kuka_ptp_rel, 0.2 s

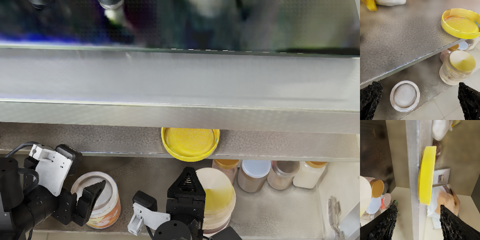R joints 32 112 22 77 34 -82, 381 -73 314, 98 -6 -19, 19 0 98, 53. L joints 3 81 33 12 27 18, 371 127 352, 73 -44 -52, -50 -86 2, 93. Camera 35 -69 1099, 52 2 -85, 3 -100 0

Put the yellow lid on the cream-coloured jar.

R: PTP_REL {A1 -0.88, A2 2.93, A3 3.43, A4 1.09, A5 -0.22, A6 -1.15}
R: GRIP(53.6)
L: GRIP(93.9)
